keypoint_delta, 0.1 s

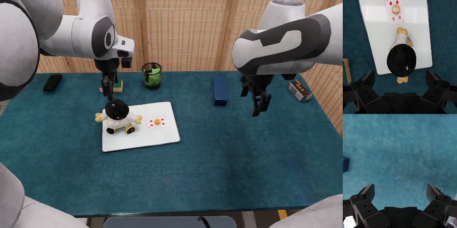R 267 554 547, 0 100 -1, 18 -1 -98, 85. L -186 564 615, 0 100 2, 2 2 -100, 85. Camera 769, 2 74 67, 100 -2 0

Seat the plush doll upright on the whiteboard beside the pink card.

R500500500499500504501500496 L493474486498499493497501502
